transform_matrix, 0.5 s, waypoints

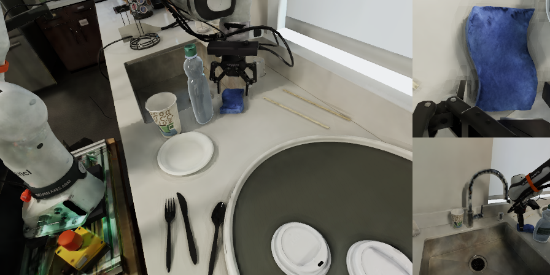R 550 74 14, -20 -16 -97, -79 61 7, 88. Camera 286 -498 442, 17 70 -69, 91 -39 -16
matrix: -0.578 -0.791 -0.202 0.550 -0.778 0.608 -0.159 0.074 0.248 0.065 -0.966 0.014; gripper: 0.088

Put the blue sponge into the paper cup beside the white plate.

matrix: -0.574 -0.792 -0.208 0.548 -0.779 0.607 -0.159 0.073 0.251 0.071 -0.965 0.015; gripper: 0.050
